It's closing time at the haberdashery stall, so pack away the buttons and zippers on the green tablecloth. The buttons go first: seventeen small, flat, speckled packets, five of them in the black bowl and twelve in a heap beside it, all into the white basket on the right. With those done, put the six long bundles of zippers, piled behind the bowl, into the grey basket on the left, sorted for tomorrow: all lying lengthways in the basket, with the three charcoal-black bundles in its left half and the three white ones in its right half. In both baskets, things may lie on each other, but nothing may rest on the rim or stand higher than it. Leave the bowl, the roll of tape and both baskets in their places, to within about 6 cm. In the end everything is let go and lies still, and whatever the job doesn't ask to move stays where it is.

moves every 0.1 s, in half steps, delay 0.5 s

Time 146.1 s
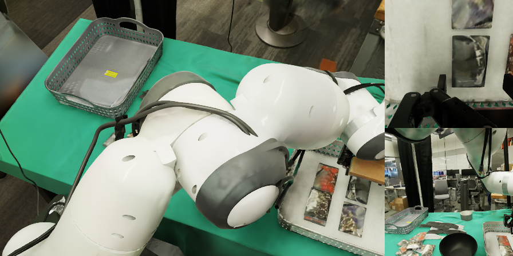C555 R604722367506600499407506537071e504605318

R278470474
R282482475496492496500
R286488475497480494500
R288496476497466494500
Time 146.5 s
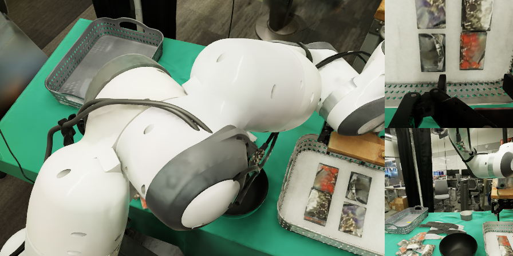C555 R586705370505600501407504537071e490592312

R292502476497456494500
R298508475497448494500
R304514477497440494500
R309520478500438496500
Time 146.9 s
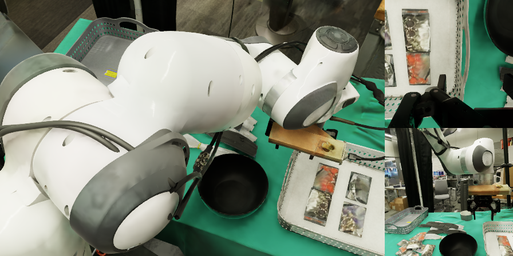C555 R555701371501600499406502534071e474582302

R313526480500438496500
R321532481502444496500
R327538484502452498500
R347542484502464498500
